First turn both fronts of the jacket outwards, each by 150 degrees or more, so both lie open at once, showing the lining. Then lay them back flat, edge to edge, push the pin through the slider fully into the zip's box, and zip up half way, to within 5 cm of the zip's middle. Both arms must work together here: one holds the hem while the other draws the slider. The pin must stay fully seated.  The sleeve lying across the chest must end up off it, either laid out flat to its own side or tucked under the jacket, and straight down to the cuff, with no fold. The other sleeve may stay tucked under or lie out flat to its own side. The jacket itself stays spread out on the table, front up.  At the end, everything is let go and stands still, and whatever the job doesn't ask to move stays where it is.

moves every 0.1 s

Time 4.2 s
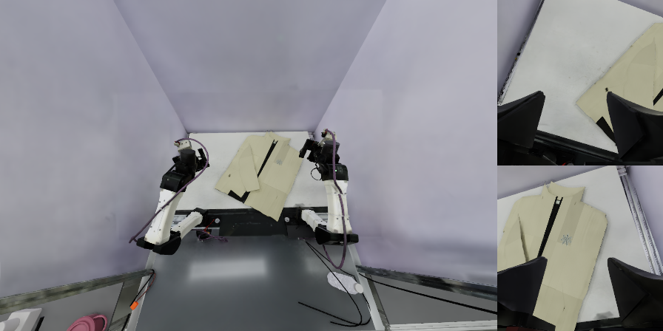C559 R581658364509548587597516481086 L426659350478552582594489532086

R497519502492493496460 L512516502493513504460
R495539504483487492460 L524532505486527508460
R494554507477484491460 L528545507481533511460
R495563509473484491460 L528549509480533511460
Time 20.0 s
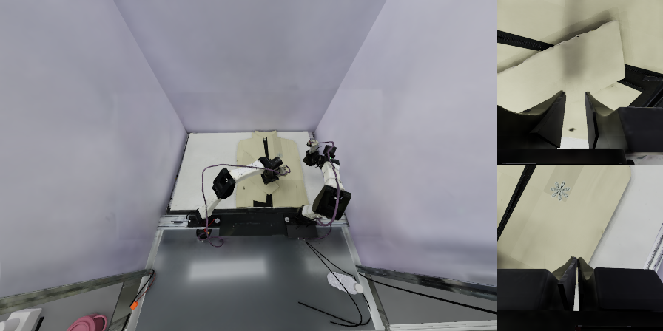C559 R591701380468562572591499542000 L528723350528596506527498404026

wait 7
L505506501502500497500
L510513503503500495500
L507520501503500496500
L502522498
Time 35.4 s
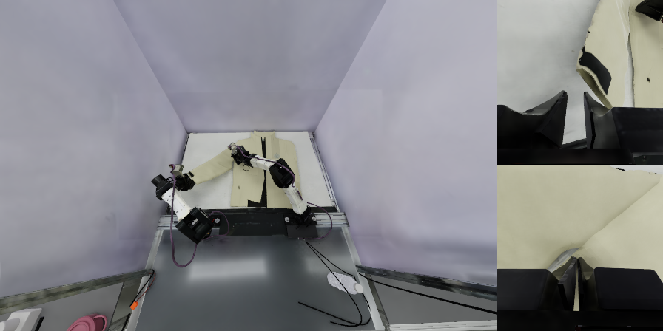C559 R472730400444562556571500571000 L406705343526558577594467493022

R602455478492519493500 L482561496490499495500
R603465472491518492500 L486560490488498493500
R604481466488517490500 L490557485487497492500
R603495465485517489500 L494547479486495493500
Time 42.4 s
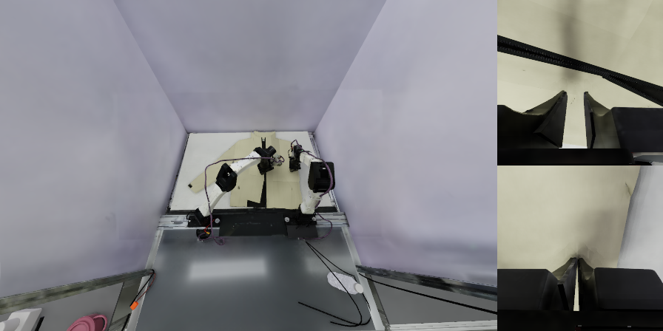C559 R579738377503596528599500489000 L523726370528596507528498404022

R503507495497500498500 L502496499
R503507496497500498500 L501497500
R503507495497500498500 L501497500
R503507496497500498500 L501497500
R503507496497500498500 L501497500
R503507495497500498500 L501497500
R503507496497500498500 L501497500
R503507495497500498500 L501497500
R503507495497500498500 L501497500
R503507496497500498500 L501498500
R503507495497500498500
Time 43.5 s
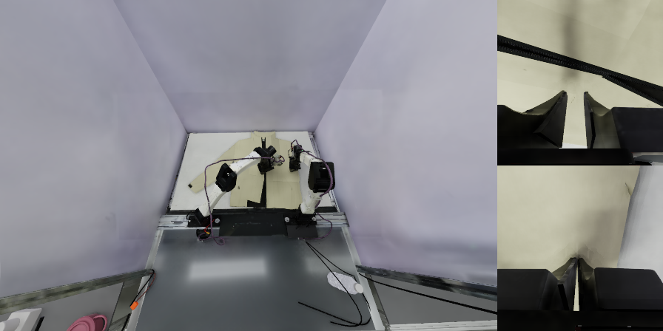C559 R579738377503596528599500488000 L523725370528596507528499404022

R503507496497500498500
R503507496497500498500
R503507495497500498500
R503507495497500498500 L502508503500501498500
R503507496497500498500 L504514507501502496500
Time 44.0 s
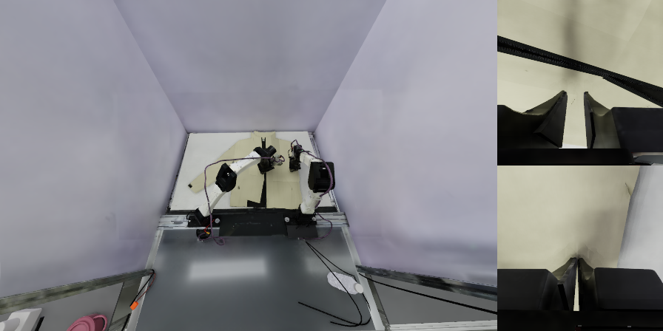C559 R579738377503596528599500488000 L523726371529595508528499404022

R503507495497500498500 L503514506501502497500
R503507496497500498500 L500516506
R503507495497500498500 L497514505500501499500
R503507495497500498500 L494515504
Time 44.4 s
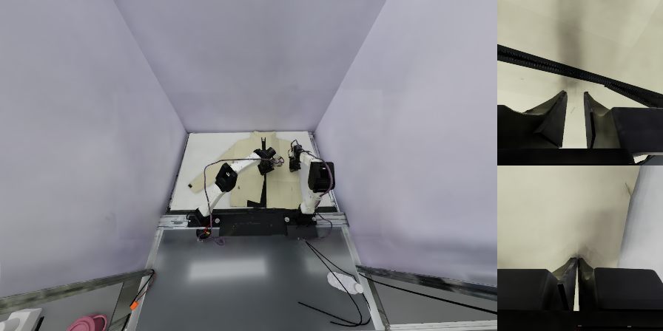C559 R579738377503596528599500488000 L524730371531595508528499404022

R503507495497500498500 L495512503
R503507496497500498500 L495509504499501500500
R503507496497500498500 L495508504
R503507496497500498500 L494508503
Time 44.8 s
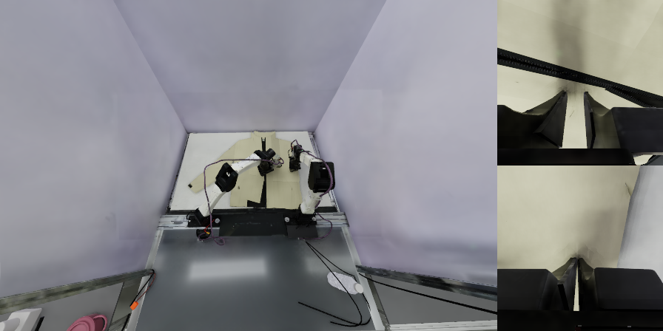C559 R579738377503596528599500488000 L524732370531595507528498404022

R503507495497500498500 L492510502498501501500
R503507495497500498500 L492510502
R503507495497500498500 L491511501498501502500
R503507495497500498500 L491511501498501502500
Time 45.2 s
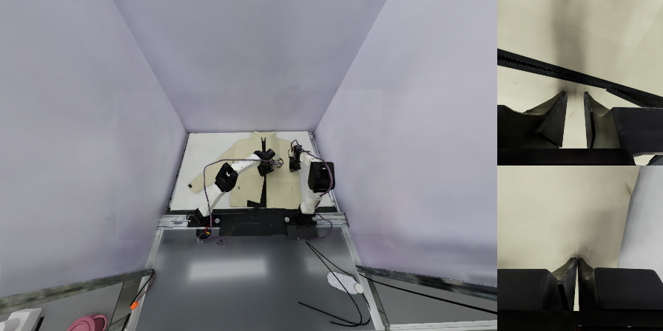C559 R579738377503596528599500488000 L524733370531595508528499404022

R503507495497500498500 L491511501498501502500
R503507496497500498500 L491511501498501503500
R503507495497500498500 L491511501498501503500
R503507495497500498500 L491511501497501503500
R503507495497500498500 L491511501497501503500
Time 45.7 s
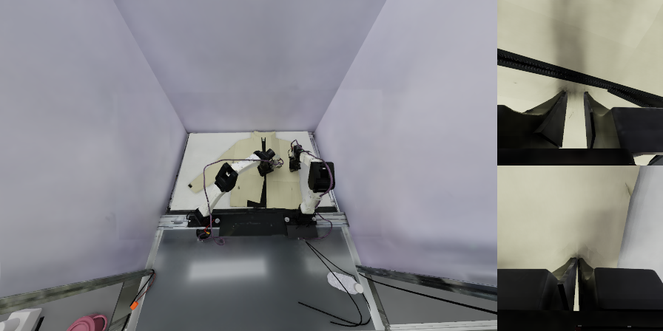C559 R579738377503596528599500488000 L524733370531595508528499404022

R503507495497500498500 L491511501497501503500
R503507495497500498500 L492511501498500503500
R503507495497500498500 L492511501498500503500
R503507495497500498500 L495510499
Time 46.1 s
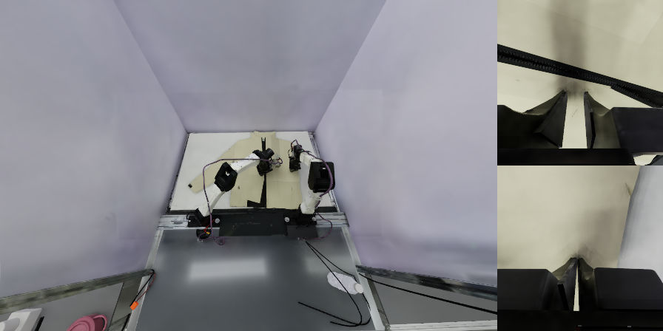C559 R579738377503596528599500488000 L522733371531595507527498404022

R503507496497500498500 L498510497498500502478
R503507495497500498500 L499509497499500502478
R503507496497500498500 L500507496499500501487
R503507495497500498500 L499507499500500502494
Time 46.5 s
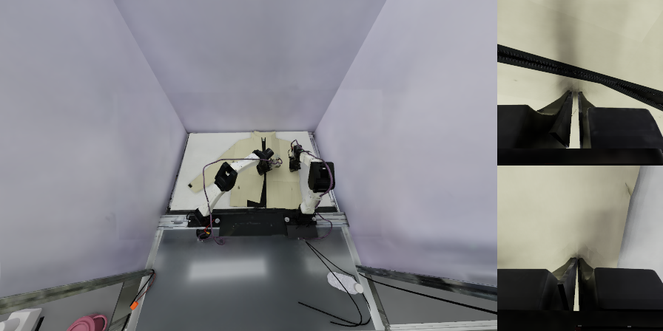C559 R579738377503596528599500488000 L522733371531595506527497404007

R503507495497500498500 L499507498500500502494
R503507495497500498500 L499507499500500502494
R503507495497500498500 L499507499
R503507495497500498500 L499507499
R503507495497500498500 L499507499
R503507495497500498500 L498507499
R503507495497500498500 L498507500
R503507495497500498500 L498507500
R503507495497500498500 L499507499
R503507495497500498500 L499507499
R503507495497500498500 L498502498
R503507495497500498500 L498497497498500502494
R503507495497500498500 L505491500499500497494
R503507495497500498500 L512485503500501492494
R503507495497500498500 L515479505501502484494
R503507495497500498500 L518472506502503476494
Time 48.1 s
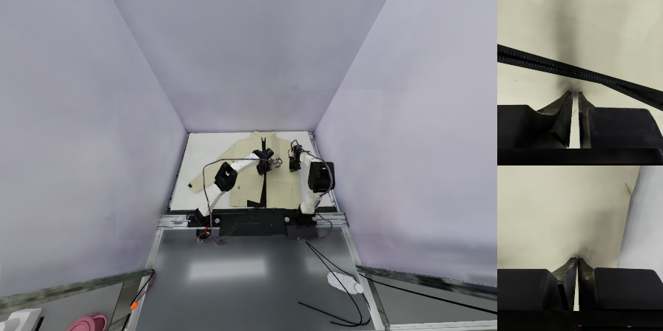C559 R579738377503596528599500488000 L522733371532594506527497404007

R503507496497500498500 L516468505501504471494
R503507495497500498500 L515464504501504469495
R503507495497500498500 L511458504500504468494
R503507495497500498500 L508453503500504467494
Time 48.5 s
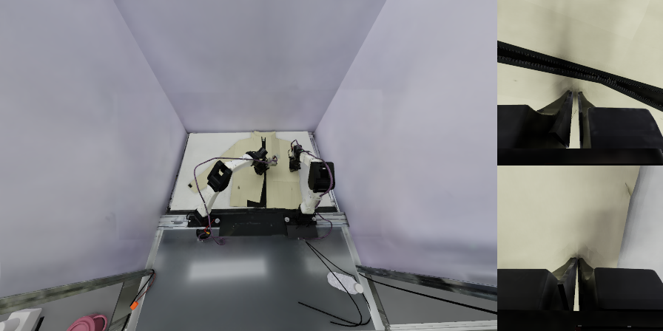C559 R579738377503596528599500488000 L521732371551586505525490404007

R503507495497500498500 L504447503500505466494
R503507495497500498500 L499441502501504466494
R503507495497500498500 L494437502501504466494
R503507495497500498500 L490437502501503467494
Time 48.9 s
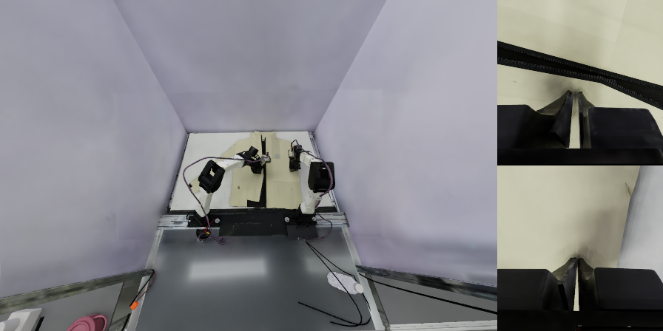C559 R579738377503596528599500488000 L519725371572569502519483403007

R503507495497500498500 L485441503501503469494
R503507495497500498500 L482447502501502470494
R503507495497500498500 L479453502502502472494
R503507495497500498500 L476457502502501474494
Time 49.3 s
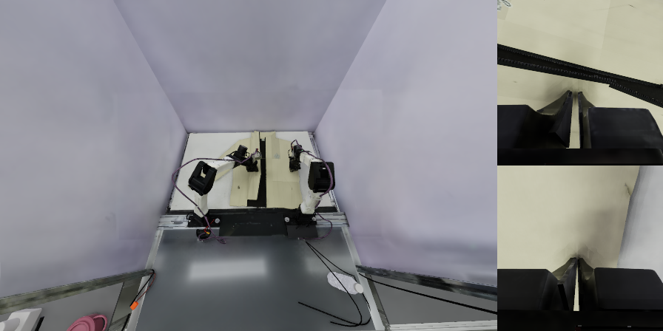C559 R579738377503596528599500488000 L513717371588548501513477403007

R503507495497500498500 L475462503501501477494
R503507495497499498500 L474466503501500479494
R503508495497499498500 L473471503501500481494
R503508495497499498500 L472474503501499482494
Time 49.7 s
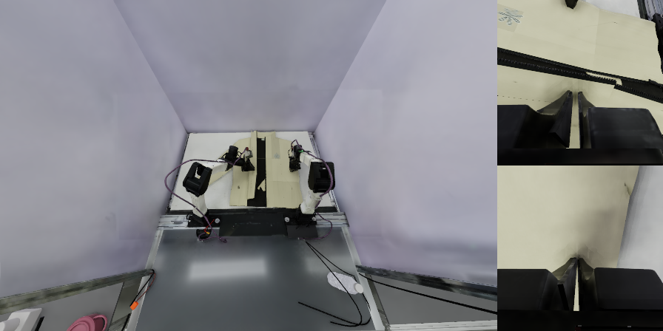C559 R579738377503596528599501488000 L506712371595530500508475403007

R503508495497499498500 L472480504500499484494
R503508495497499498500 L474484504500498487494
R503508495496499498500 L476487504500498488494
R503508495496499498500 L478489504500498489494
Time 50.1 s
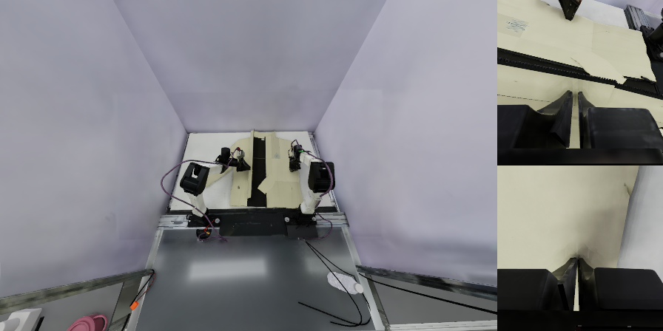C559 R579738377503596528599501488000 L499710371599517500504475403007

R503508495496499498500 L478492504500498490495
R503508495497499498500 L480495504499499491494
R504508495496499498500 L481497505499499492495
R503508495496499498500 L481499505499498493495
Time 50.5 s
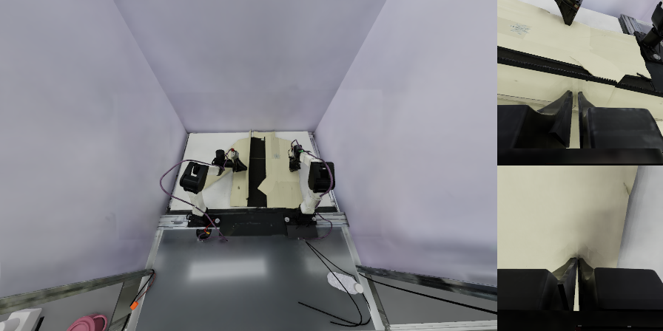C559 R579738377503596528599501488000 L493711371600508500502474403007

R503508495497499498500 L482502504500498494495
R504508495497499498500 L482504504500498494495
R504508495496499498500 L488502504500498496495
R503508495496499498500 L492503504498498497495
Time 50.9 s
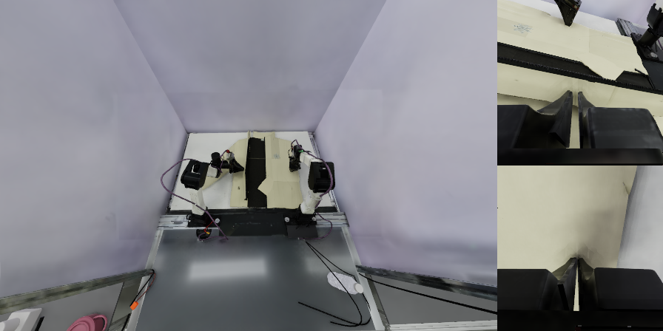C559 R579738377503596528599501488000 L487713371600503500500474403007

R503508495496499498500 L495503504497497499495
R503508495496499498500 L496504505496496500495
R503508495496499498500 L496506504495496500495
R503508495496499498500 L496508505495496501495
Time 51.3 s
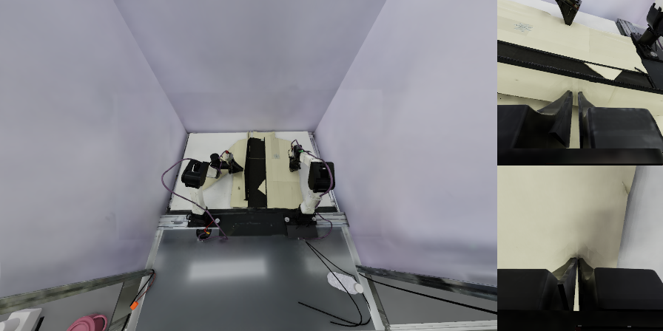C559 R579738378504596528599500487000 L486714371600502500501474404007

R503508495496499499500 L496509505494496501495
R502507495497499499500 L496509505494496501495
R501507494497499499500 L498507505494496501495
R500507494496499499500 L499503505496497501495
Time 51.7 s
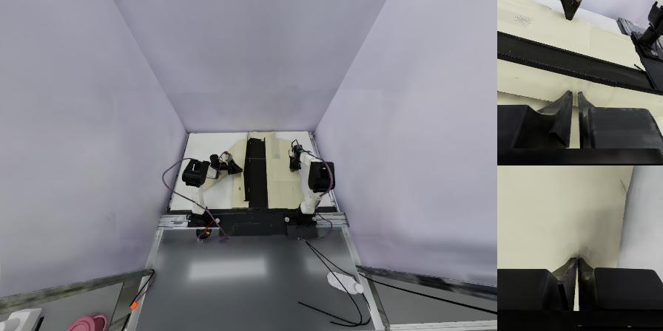C559 R580738378505596529599499487000 L484718371600502501502470405007

R499507493496498500500 L501499505497497500495
R498507493496498500500 L501497506498497500495
R498507494496498500500 L501497506498497500495
R498507494496498500500 L501496506498497500495
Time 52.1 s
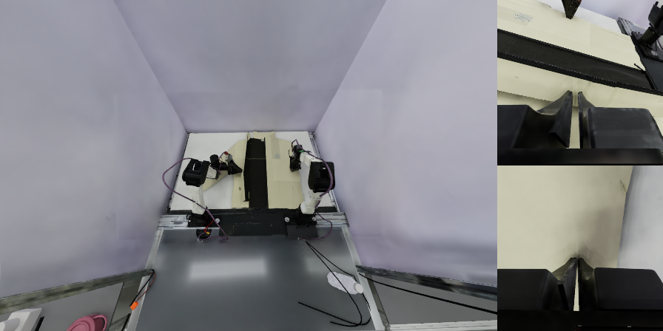C559 R580738378505596529599499487000 L484718371600502501502469405007

R498507494496498500500 L501496506499497500495
R498507494496498500500 L501496506
R498507494496498500500 L501496506
R498507494496498500500 L501496506
